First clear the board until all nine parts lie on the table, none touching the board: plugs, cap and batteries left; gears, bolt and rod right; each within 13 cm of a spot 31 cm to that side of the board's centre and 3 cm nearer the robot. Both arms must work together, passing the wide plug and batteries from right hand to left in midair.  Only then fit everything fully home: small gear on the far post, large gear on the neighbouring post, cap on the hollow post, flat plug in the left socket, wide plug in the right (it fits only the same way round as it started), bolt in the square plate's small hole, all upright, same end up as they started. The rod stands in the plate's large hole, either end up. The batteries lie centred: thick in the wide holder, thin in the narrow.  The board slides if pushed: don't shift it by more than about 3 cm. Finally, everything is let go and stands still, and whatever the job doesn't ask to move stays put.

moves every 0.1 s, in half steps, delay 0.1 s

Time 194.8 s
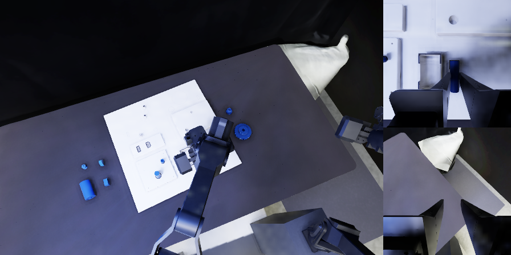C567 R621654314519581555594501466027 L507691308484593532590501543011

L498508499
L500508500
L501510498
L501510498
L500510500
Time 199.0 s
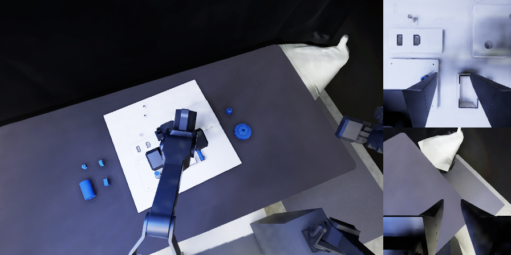C567 R621654314519581555594501466027 L482686309483595528589503545052

L318502457498498499500
L320500440
L329498427500496500500
L345498417
L366498414502498501500
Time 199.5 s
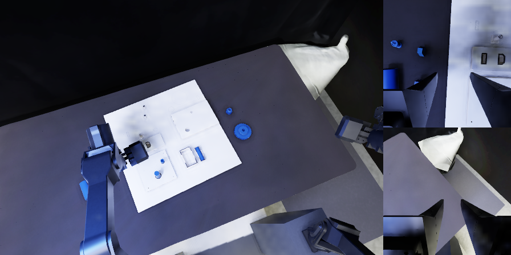C567 R621654314519581555594501466027 L434686293484595526587501549052

L388500416503498504500
L412500425
L437500442503500504500
L464500464
L489500486
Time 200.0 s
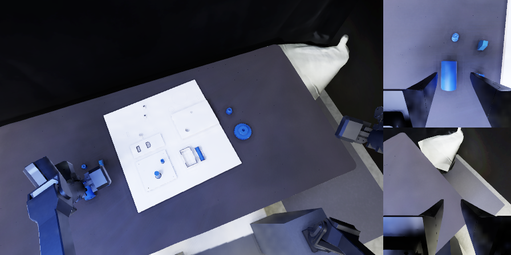C567 R621654314519581555594501466027 L414685278482594528587502549052

hold
hold
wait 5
L498512499
L500522500
L503530499
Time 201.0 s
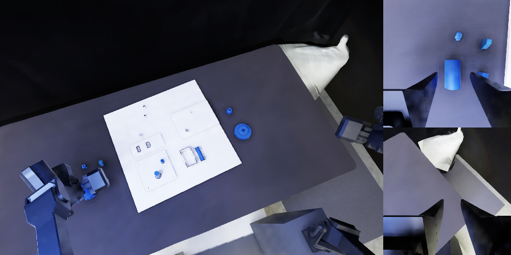C567 R621654314519581555594501466027 L414687277482594529587501549052

L502520501
L500518500
L499518502
L500522500
L499520502
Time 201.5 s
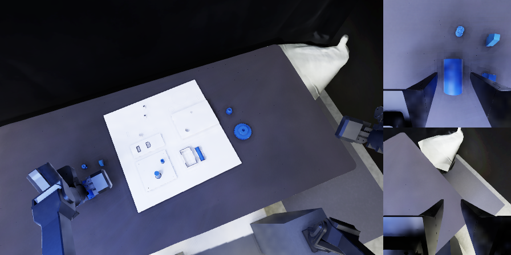C567 R621654314519581555594501466027 L414692277482594529587501549052

L500514500
L500504500
hold
L500500500499500502495
L498500499500500500495
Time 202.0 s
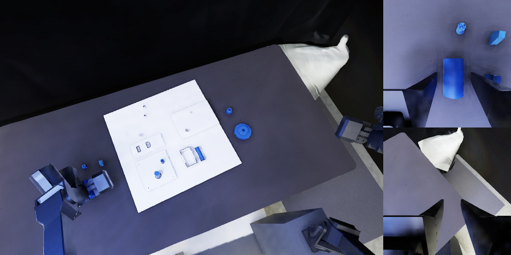C567 R621654314519581555594501466027 L414694277482594529587501549050

L498500499500498500492
L497498501500498500492
L500500500499500502492
L500502500500500500492
L503502499498500499492
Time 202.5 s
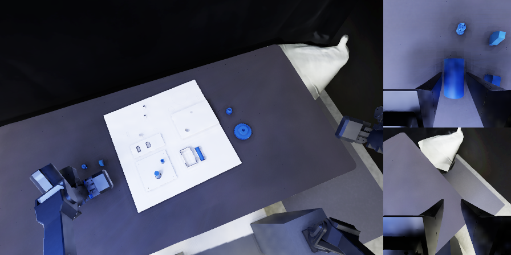C567 R621654314519581555594501466027 L414694277482594529587501550034

L499498502500500500492
L500500500500500500495
L500500500500500500495
L500488500500500500506
L501476498
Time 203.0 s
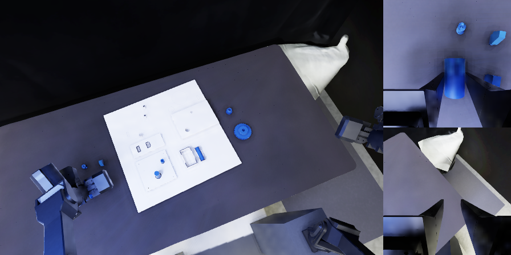C567 R621654314519581555594501466027 L414694277482594528587502549030

L500470500
L498468499
L499468502
L500472500
L500482500
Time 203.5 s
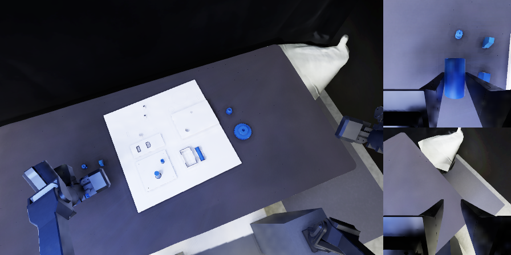C567 R621654314519581555594501466027 L414686277482594529587502550030

L500494500
hold
hold
L507498508
L526498524
L553498546498502499500
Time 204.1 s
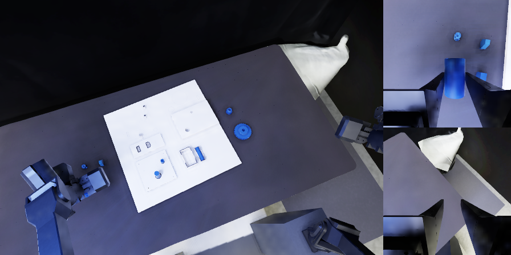C567 R621654314519581555594501466027 L416685279482594529587501549030

L580498564
L606498575497502496500
L630498580
L645496576
L660496568500502500500
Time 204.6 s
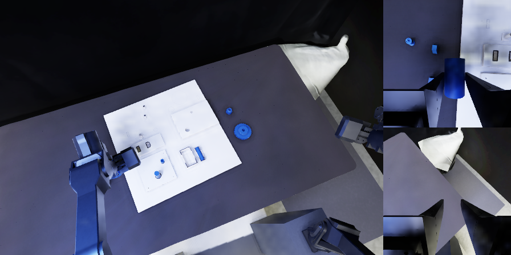C567 R621654314519581555594501466027 L440685294484595527588502548030

L671494555503502499500
L670494539504502500500
L664494525
L648494513504502500500
L623494503506502501500
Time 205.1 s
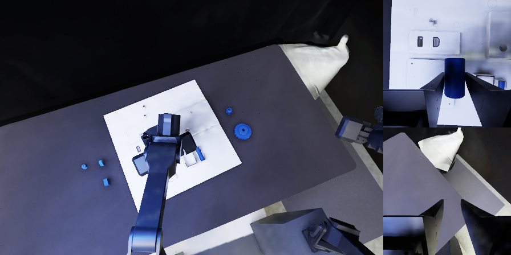C567 R621654314519581555594501466027 L484683305483594530589502546030

L590494498
L555496498
L521500499
L504502500
hold
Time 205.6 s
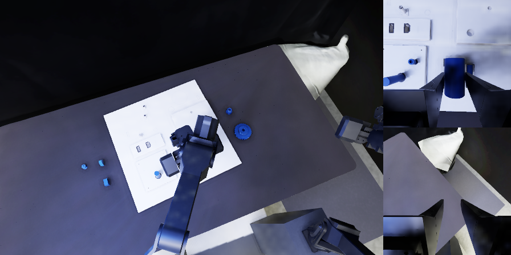C567 R621654314519581555594501466027 L497683305482593532589502545030

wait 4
L500506500501502498500
L498516499
L498514499
L500510500498502499500
L500510500
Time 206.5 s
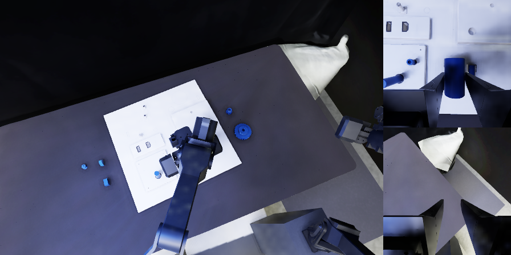C567 R621654314519581555594501466027 L497685304483593532589501545030

L498514499498504499500
L498510499
L500504500
hold
L502504501
